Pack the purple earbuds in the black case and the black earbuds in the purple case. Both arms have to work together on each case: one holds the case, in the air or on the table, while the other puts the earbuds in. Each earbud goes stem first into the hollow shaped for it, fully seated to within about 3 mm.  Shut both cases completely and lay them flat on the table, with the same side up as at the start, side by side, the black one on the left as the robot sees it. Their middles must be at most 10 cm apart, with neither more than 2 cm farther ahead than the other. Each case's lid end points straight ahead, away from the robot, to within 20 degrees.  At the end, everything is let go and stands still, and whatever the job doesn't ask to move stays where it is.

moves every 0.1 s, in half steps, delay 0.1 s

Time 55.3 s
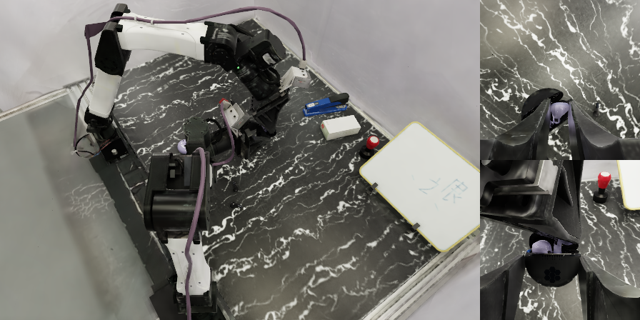C557 R519663378590497543543500410049 L525661377561574471495467406016

L494508494
L498506496
L499500497
hold
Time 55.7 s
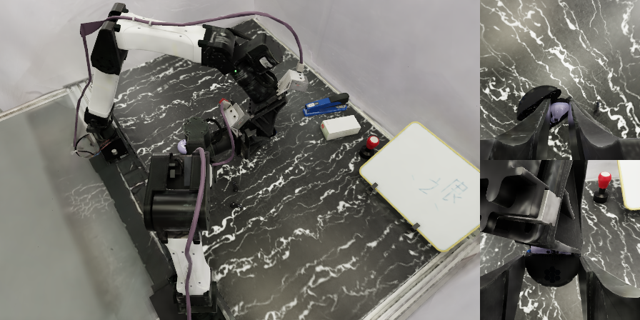C557 R519663378590497544544500410049 L524662376561573471494467406016

hold
hold
L500498500498498499514
L500498500500498500507
L500498500500500500506
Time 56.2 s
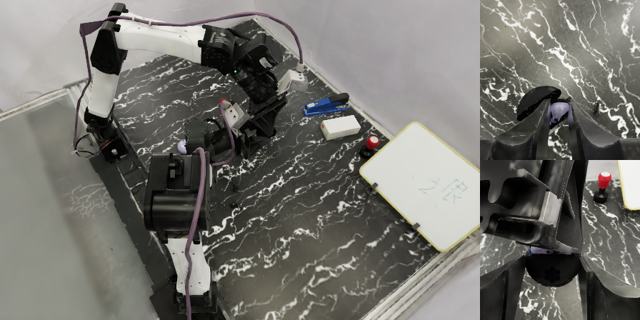C557 R519663378590497544544500410049 L524662376562573471494467406021

L496502502
L497504501
L497504501
L497504501
L497504501
hold
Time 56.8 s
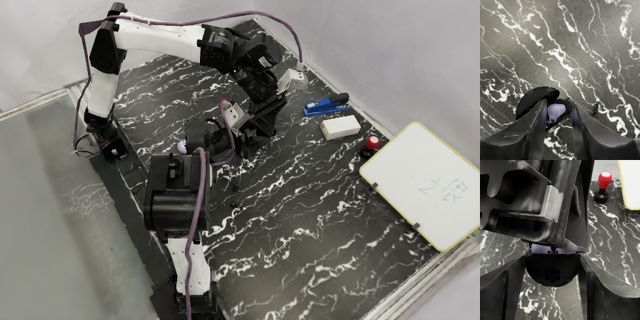C557 R519663379590497544544501410049 L525662376562573471494467406023

L508490505
L518478509
L529464514499502502500
L540468516498506503500
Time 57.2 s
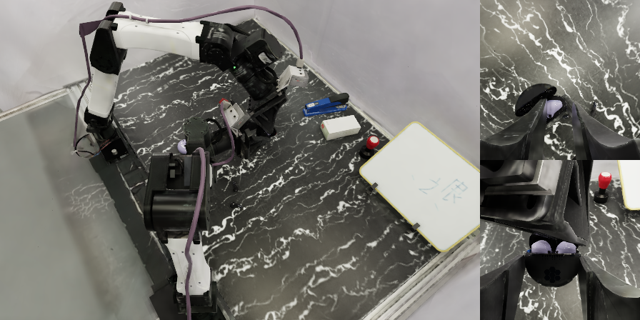C557 R519663379590497544544501410049 L525657376563572471494467406023

L529510529488514511500
L515544539477524516500
R502498501505488503490 L502566544467532517500
R501498503513476506490 L503564540459538512500
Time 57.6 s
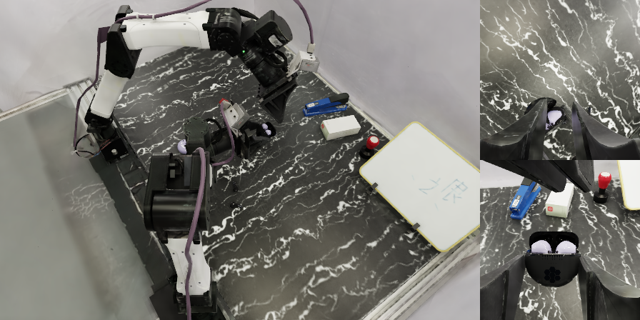C557 R519663378590497544544501410049 L530653380562570464490462408023

R498498503518464509490 L504552527453542503484
R498490503524456511490 L505546518449544498484
R496478509529454514490 L505544515448542492489
R493476514530452517490 L506542516448540488500
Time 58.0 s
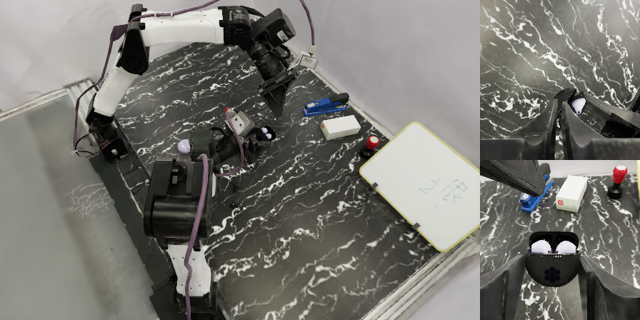C557 R519666377584498555555506416049 L530659386553563444481444419004

R489478517523460513490 L506532509460532488500
R485480516522460514490 L501532503465526487500
R484486513519460515490 L496536495470522490500
R486488510516466513490 L494536494475520491500
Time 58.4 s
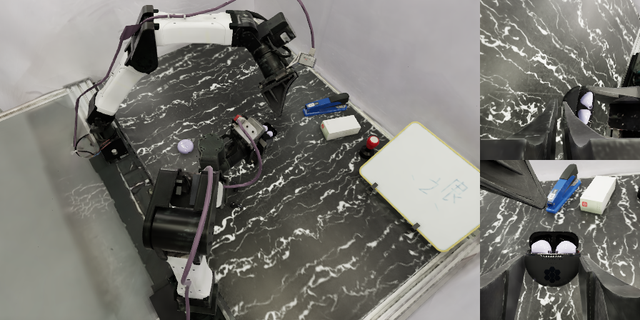C557 R519665379574498568567518428049 L530662389548550428470432433003

R488486507513476509490 L496528499482514491500
R486486507508482505490 L497524501487510491500
R488488504505488503490 L493530500489508495500
R493486500506492502490 L491524499492506495500
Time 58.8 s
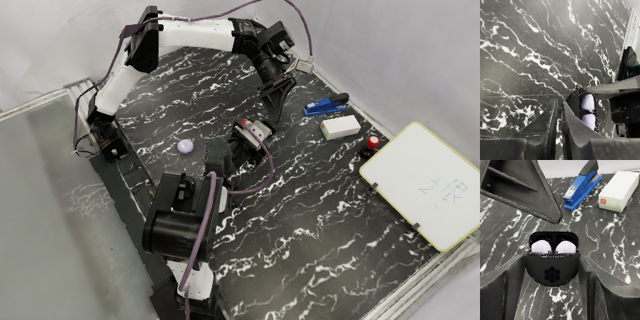C557 R518665380567498575573524436049 L529666387545545423467429438003

R498488496504496501490 L491514499493506493500
R501490496 L493504500494504491500
R502492497 L497488501495504490500
R501496498 L499478502493504488500
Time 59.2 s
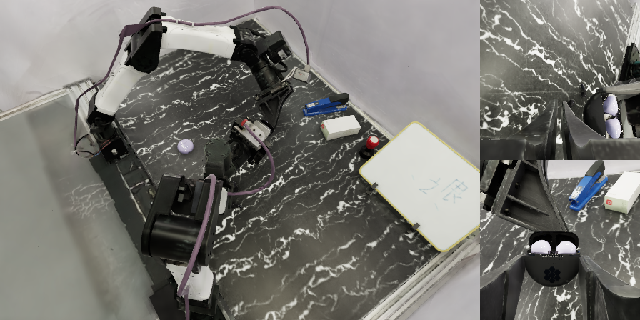C557 R518664380565497576574526438049 L527672387544545423468427439003

L500472500493504488500
L499474502494504491500
L497476501494504491500
L496482502494504494500
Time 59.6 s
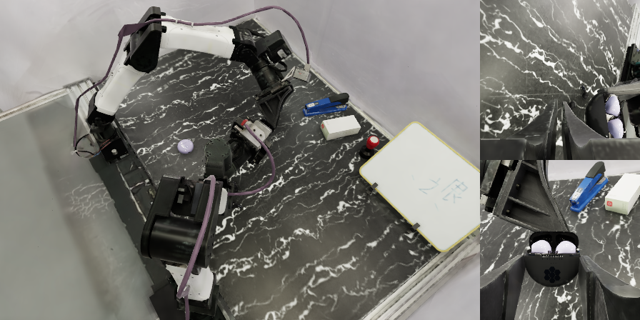C557 R518663380564497576574526438049 L528671387545544422466428440003

L498488503496504495500
L498496503
hold
hold
